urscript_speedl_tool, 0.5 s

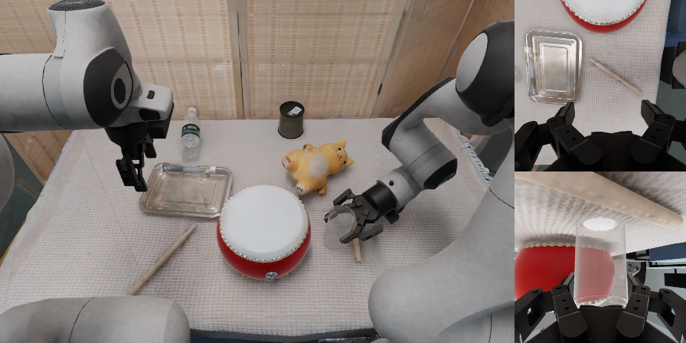R 191 724 430, -84 35 -42, 44 -1 -90, 60. L -237 499 435, 0 100 -1, 1 -1 -100, 85. Camera 804, -1 76 65, 100 2 0

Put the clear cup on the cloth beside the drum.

speedl(in_tool([0.001, 0.002, 0.000, 0.00, 0.00, 0.00]), a=5) # right
rq_move(74) # right
speedl(in_tool([0.000, 0.000, 0.000, 0.00, 0.00, 0.00]), a=5) # left
rq_move(0) # left
